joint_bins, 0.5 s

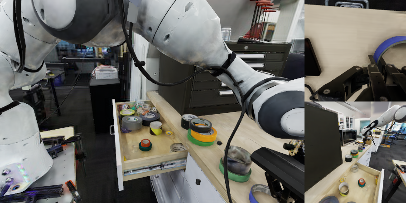R joints -39 53 -2 -72 3 125 -33, 576 -488 17, 0 0 -100, 15 99 0, 5. Camera 180 -539 388, 44 82 -36, 88 -47 2

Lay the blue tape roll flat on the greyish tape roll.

128 119 128 127 128 120 128 1
